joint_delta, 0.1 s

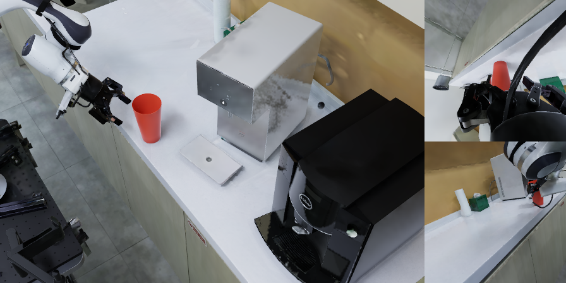R joints -90 -41 103 -143 141 186 -72, 461 -107 84, 52 -51 -68, 71 71 1, 84. Camera 79 -1126 1193, 37 53 -76, 82 -57 0

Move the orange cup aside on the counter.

R495504502499494500500501
